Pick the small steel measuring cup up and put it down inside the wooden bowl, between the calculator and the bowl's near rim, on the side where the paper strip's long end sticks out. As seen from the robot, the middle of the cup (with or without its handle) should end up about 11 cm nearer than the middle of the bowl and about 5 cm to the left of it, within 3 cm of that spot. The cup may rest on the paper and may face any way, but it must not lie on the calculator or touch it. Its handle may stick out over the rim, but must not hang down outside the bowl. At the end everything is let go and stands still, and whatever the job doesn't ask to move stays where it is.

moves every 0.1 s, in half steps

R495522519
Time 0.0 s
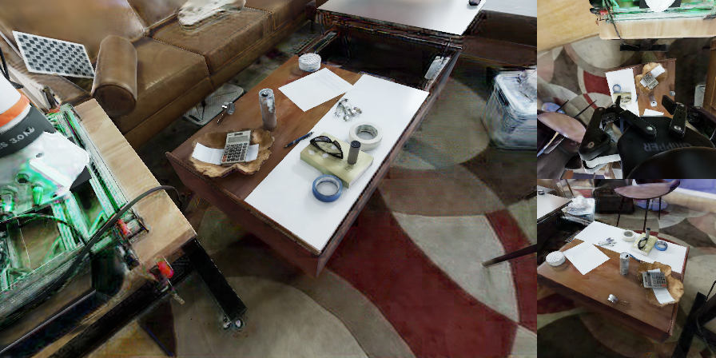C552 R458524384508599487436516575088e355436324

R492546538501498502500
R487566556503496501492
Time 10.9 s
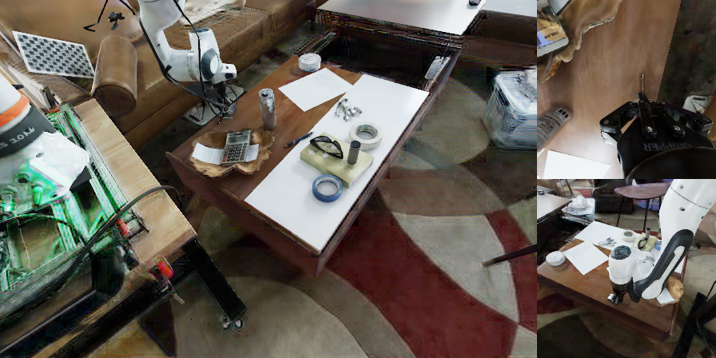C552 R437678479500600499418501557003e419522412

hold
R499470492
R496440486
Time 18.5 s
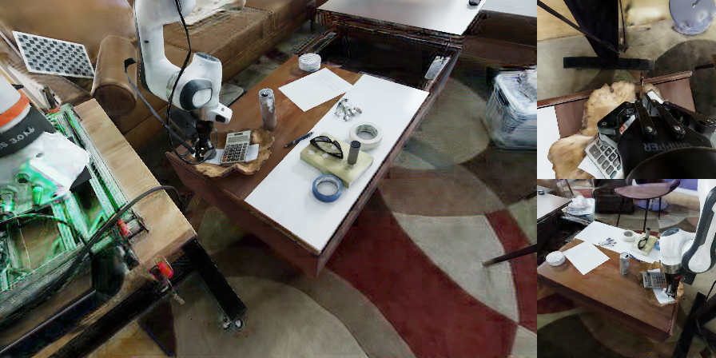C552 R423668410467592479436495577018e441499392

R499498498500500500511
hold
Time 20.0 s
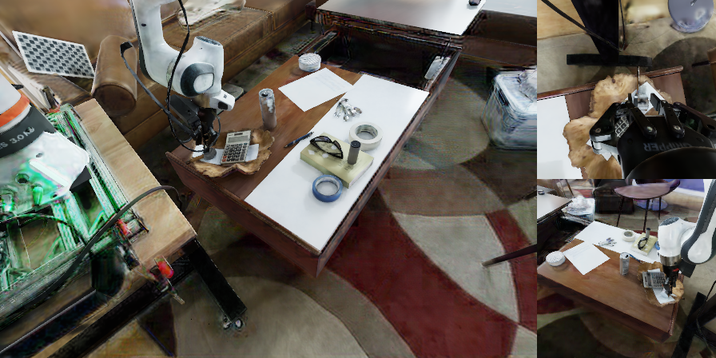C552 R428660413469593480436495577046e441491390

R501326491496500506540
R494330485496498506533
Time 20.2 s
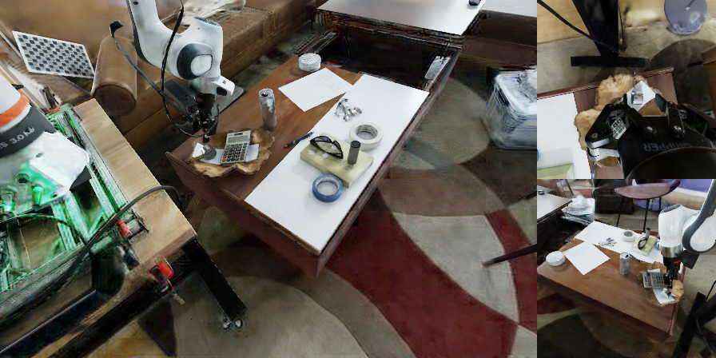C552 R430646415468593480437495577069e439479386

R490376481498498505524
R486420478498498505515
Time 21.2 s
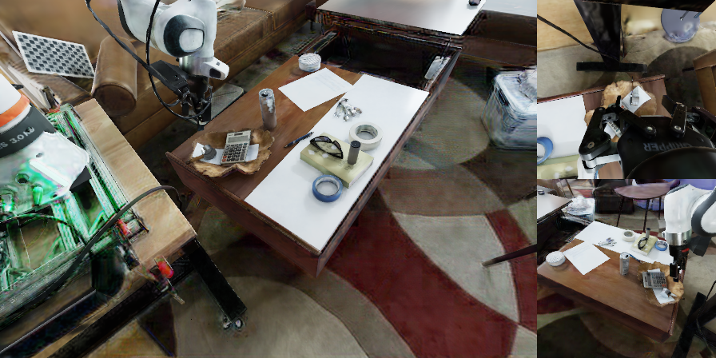C552 R428633412467592479436494577088e435467380

hold
hold
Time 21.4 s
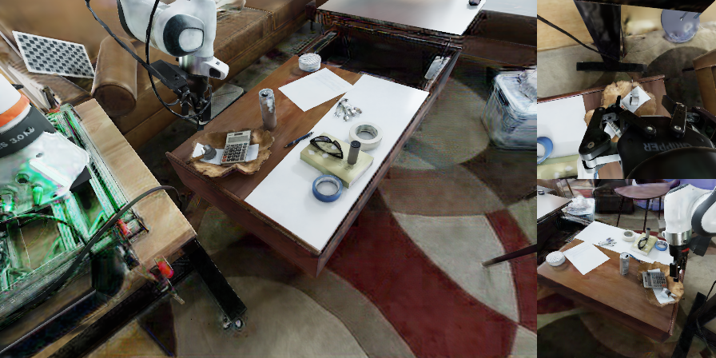C552 R428633412467592479436494576088e435467380

hold
hold
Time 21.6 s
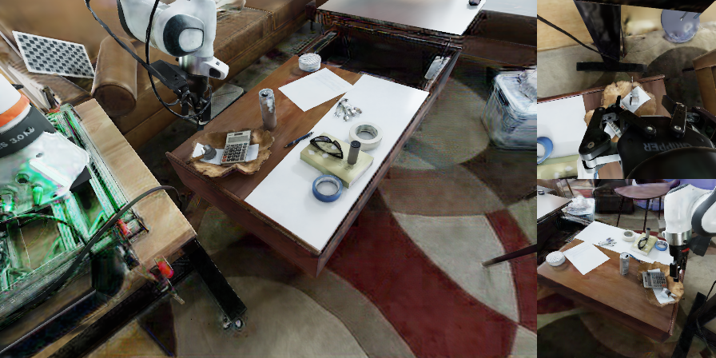C552 R428633412467592479436494576088e435467380

hold
hold
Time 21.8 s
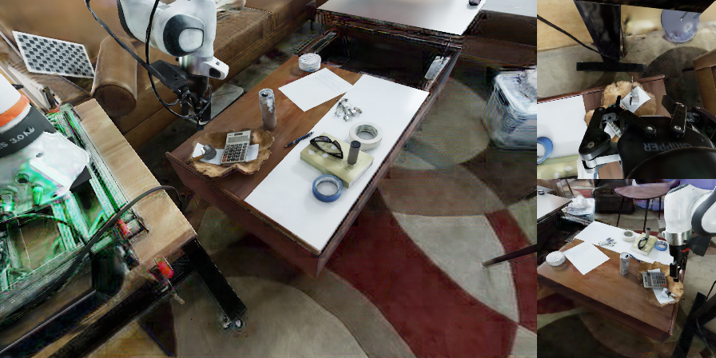C552 R428633412467592479436494576088e435467380

hold
hold
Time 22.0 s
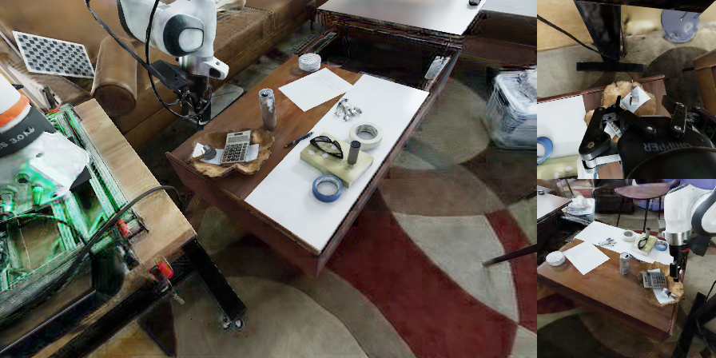C552 R428633412467592479436494576088e435467380

hold
hold
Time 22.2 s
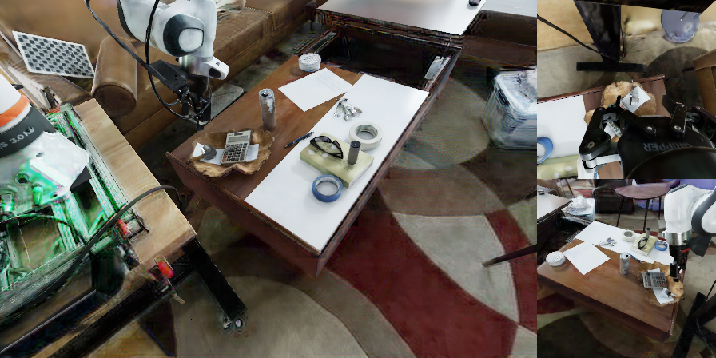C552 R428633412467592479436494576088e435467380

hold
hold
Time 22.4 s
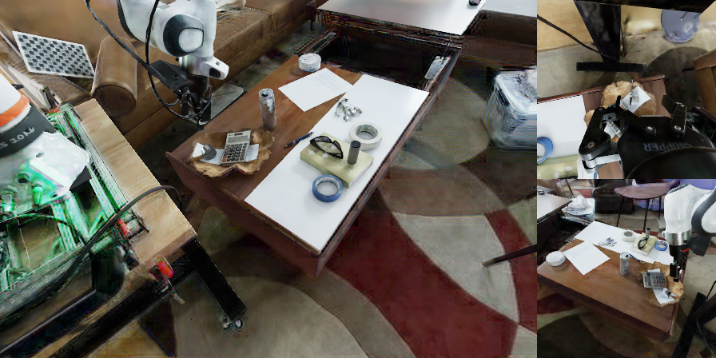C552 R428633412467592479436494576088e435467380

done
